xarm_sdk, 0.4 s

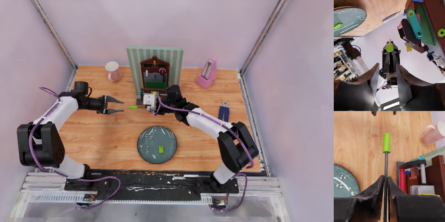R 328 31 175, 21 89 -40, 91 -3 41, 6. L 320 162 194, 24 -81 -54, 88 -5 47, 32. Camera -120 -49 917, 50 -1 -86, 1 -100 2
right.set_servo_cartesian([328.3, 31.2, 175.1, 134.3, -55.0, 128.3])
right.set_gripper_position(55)
left.set_servo_cartesian([320.0, 162.2, 193.9, 139.2, 44.3, 55.4])
left.set_gripper_position(316)

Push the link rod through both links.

right.set_servo_cartesian([329.3, 31.2, 173.0, 134.8, -55.0, 127.6])
right.set_gripper_position(0)
left.set_servo_cartesian([321.5, 144.1, 187.3, 141.1, 49.7, 56.3])
left.set_gripper_position(312)
